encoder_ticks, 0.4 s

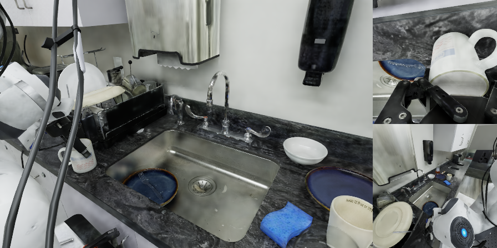R joints 2 -7 57 -153 -36 155 94, 273 361 64, 37 -4 -93, 8 100 -1, 82. Camera 10 -362 502, 67 58 -46, 64 -77 -4
2069,1972,2691,312,1643,3806,3117,82

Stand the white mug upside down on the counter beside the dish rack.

2062,1979,2695,317,1619,3804,3133,41
